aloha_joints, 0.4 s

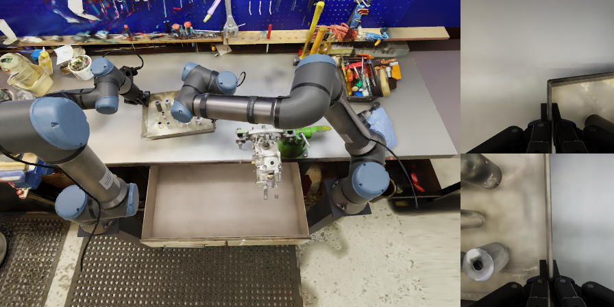R joints -22 -135 -60 120 -87 -114, 379 26 84, 15 22 -96, 3 -98 -22, 4. L joints -88 -97 -125 -38 77 -2, 491 342 85, 17 -22 -96, 2 -97 23, 4. Camera -278 -10 1069, 44 -2 -90, -7 -100 -1
[-1.541, -1.699, -2.182, -0.658, 1.343, -0.041, 0.05, -0.384, -2.349, -1.055, 2.101, -1.514, -1.988, 0.04]

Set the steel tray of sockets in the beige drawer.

[-1.528, -1.628, -2.194, -0.722, 1.341, -0.017, 0.00, -0.342, -2.313, -1.063, 2.075, -1.501, -1.932, 0.00]
